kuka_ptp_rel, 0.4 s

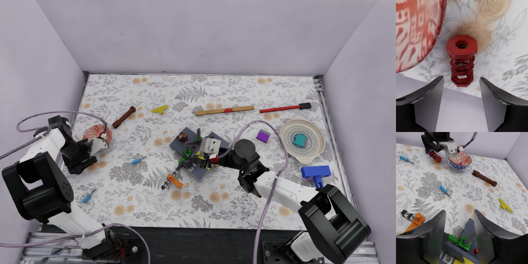R joints 38 95 43 51 -40 -16, 290 56 199, 20 98 -1, 94 -19 27, 38. L joints 27 110 73 -52 0 84, 286 491 31, 1 1 -100, -84 -54 -1, 50. Camera -5 10 909, 46 2 -89, 2 -100 0

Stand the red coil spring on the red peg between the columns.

R: PTP_REL {A1 0.00, A2 0.00, A3 0.00, A4 -0.07, A5 0.00, A6 0.00}
R: GRIP(37.7)
L: PTP_REL {A1 -0.02, A2 0.50, A3 -0.88, A4 1.34, A5 0.00, A6 -0.02}
L: GRIP(50.7)
